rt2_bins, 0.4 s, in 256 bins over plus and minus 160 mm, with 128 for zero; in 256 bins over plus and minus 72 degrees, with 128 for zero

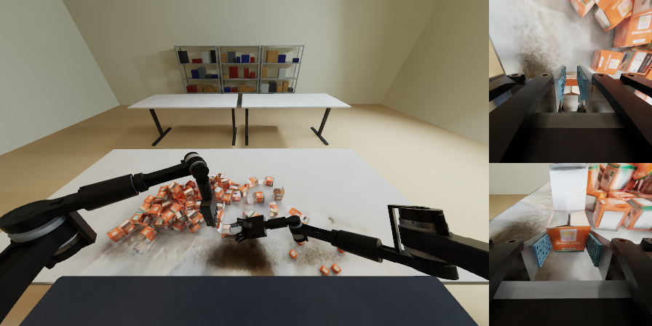R 450 90 22, 4 92 -40, 100 -4 0, 47. L 452 155 108, -1 0 -100, 100 -3 -1, 18. Base. Camera 108 1 772, 78 0 -63, 0 -100 0

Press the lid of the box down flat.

0 128 128 128 128 128 128 118 128 125 122 128 128 128 201 128 128 128
